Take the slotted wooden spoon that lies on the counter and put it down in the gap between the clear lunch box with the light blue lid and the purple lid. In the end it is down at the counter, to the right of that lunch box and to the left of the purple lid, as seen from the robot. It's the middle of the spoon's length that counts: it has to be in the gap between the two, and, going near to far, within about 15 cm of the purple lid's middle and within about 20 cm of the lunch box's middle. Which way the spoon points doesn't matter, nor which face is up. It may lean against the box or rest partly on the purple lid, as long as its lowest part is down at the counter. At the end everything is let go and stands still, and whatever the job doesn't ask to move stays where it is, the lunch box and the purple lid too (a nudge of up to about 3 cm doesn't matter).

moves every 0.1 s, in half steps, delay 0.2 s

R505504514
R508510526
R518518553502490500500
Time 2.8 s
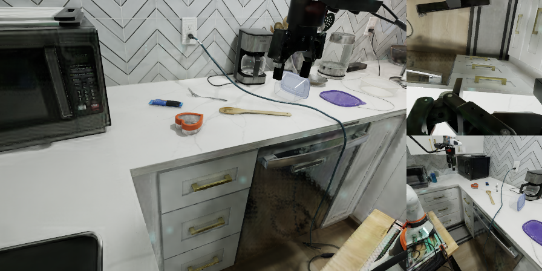C532 R553552391497599490414492449087e638492311

R525526577502482500500
R528528584504478500500
R528530592504476500500
R528530596504472500500
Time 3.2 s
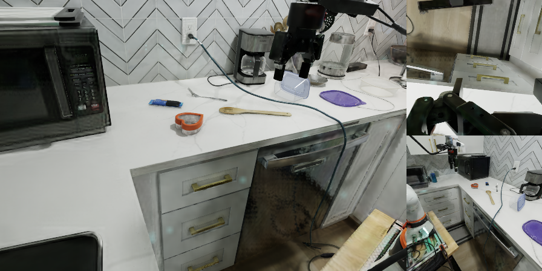C532 R555554397497599489416491446087e637491313

R529528598504470500500
R521516577504476500500
R519514579504476500500
R520514585506474500500
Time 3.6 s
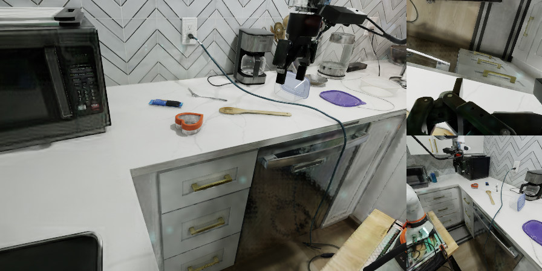C532 R560560409497599490424491436087e634490319

R526518596506470500500
R521514579506478500500
R522516583504478498500
R522518589506474498500
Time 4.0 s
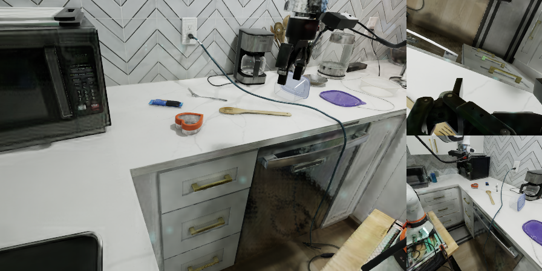C532 R563563419498600491432492427087e632489324

R527520598506470498500
R521516581504476498500
R522518583504476498460
R522520589506474500460
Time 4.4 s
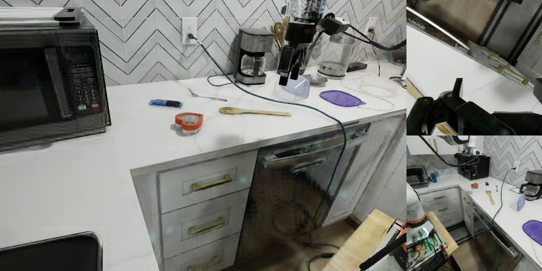C532 R565567427498600492440493420087e629489329

R527524598506470500462
R523518581504478500472
R524522583504476498480
R522524587506474498489
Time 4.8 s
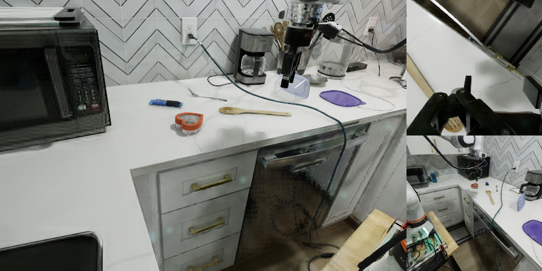C532 R568571437499600493450493414067e625489335

R524528597506470500500
R521520579504478500500
R521526581504478500500
R520528585504474500500
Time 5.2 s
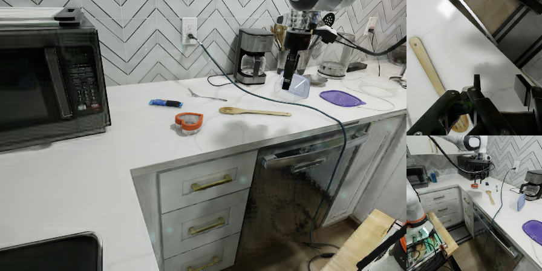C532 R573576449500600495462495408047e621490342

R520534593504470502500
R515526575504478502500
R513532577502478502500
R513536579502474502500
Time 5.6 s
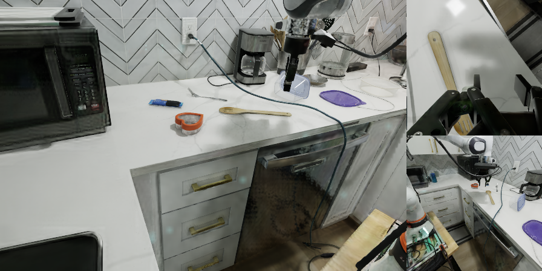C532 R577581458501600496473497404047e618492349

R516542589504470504500
R511534573504478504500
R513540571502482504500
R510540567502482504500
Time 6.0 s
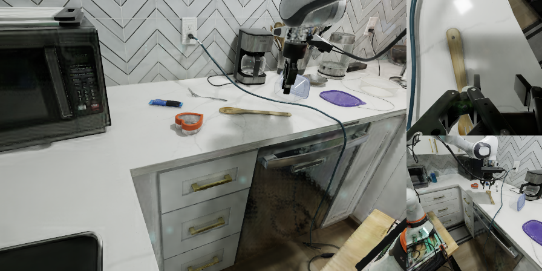C532 R579587467502600498485498401047e614494356

R510540567502482504500
R508534560502486502500
R505532552502490502500
R501528544502494504500
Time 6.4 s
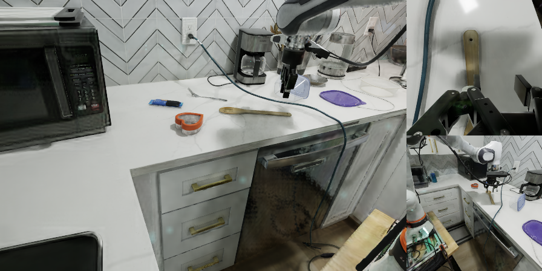C532 R582594475502600498493498400047e611498362

R501524538
R500518534
R500514530
R500510528
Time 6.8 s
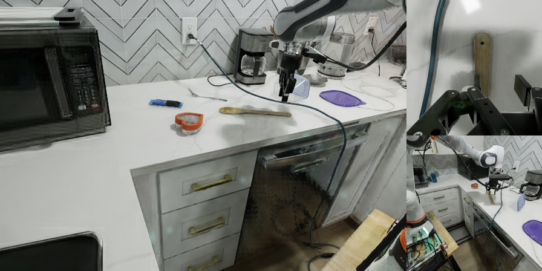C532 R583599479502600498496498400047e610500367

R500510526
R500512526
R500512524
R497508522
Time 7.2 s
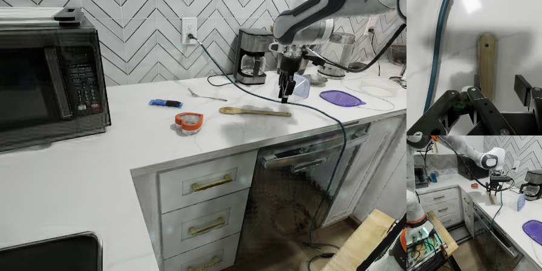C532 R583602480502600498496498400047e609501368

R497504520
R497498518
R497496518
R497496518
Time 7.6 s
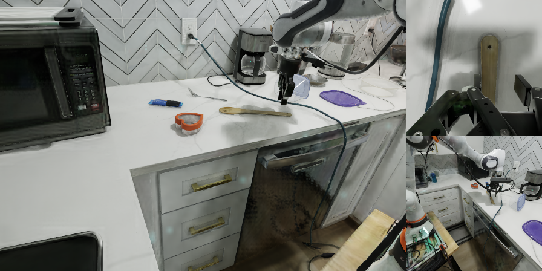C532 R583603481502600498496498400047e609502369

R497498514
R497500510
R496502504
hold
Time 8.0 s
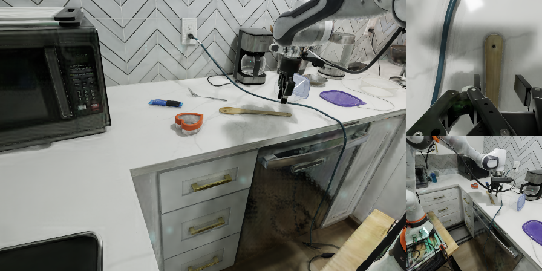C532 R583603483500600499496499400047e609502370

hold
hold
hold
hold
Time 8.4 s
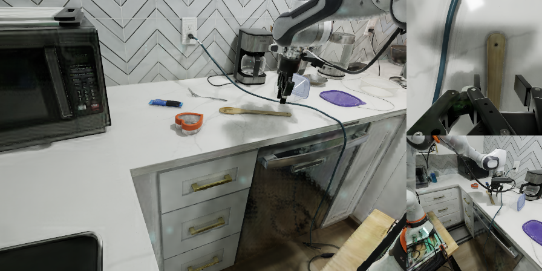C532 R583603483500600499497499400047e609503371

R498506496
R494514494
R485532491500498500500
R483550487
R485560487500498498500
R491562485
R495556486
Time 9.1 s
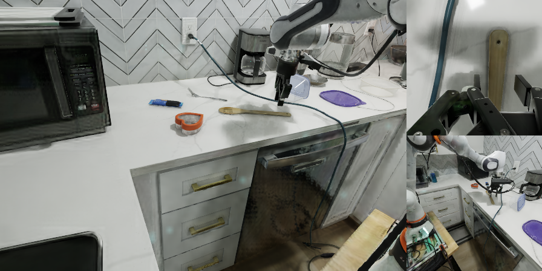C532 R581607483500600499498499400047e608504372

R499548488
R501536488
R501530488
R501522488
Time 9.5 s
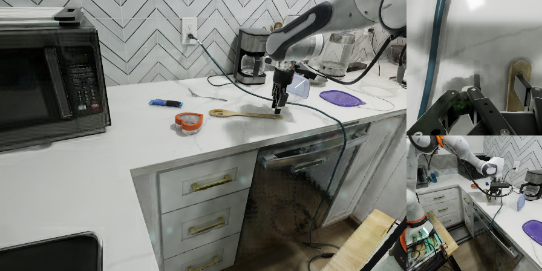C532 R580615483501600499498499400047e606505374

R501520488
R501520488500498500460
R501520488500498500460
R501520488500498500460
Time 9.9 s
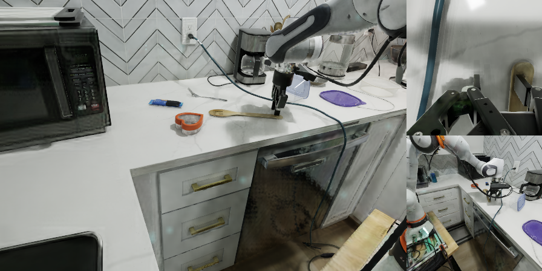C532 R580616483501600499498499400046e606506374

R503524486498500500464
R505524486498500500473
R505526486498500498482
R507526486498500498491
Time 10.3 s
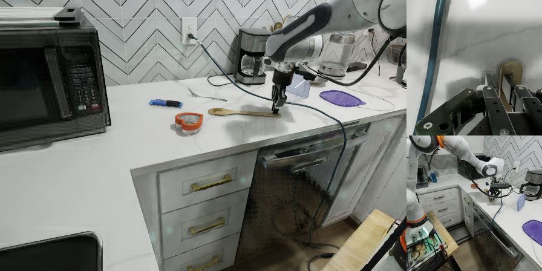C532 R579615483500600500499500400013e606506374

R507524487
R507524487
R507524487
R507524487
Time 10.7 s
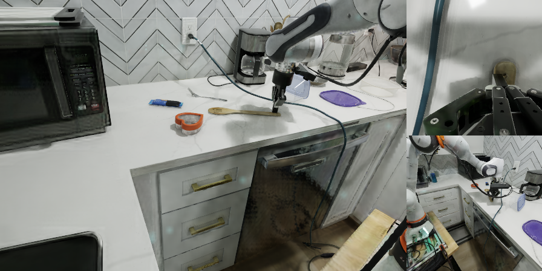C532 R579616483500600500499500400000e606505374

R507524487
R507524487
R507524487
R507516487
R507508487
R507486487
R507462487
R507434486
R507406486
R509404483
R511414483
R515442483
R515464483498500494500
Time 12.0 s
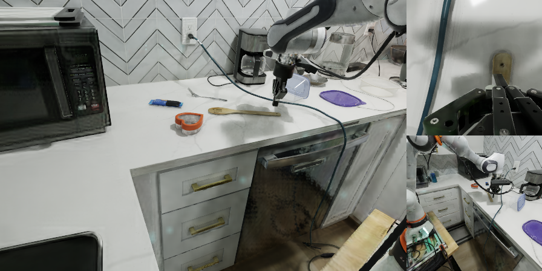C532 R578607483498600500499500400000e607504372

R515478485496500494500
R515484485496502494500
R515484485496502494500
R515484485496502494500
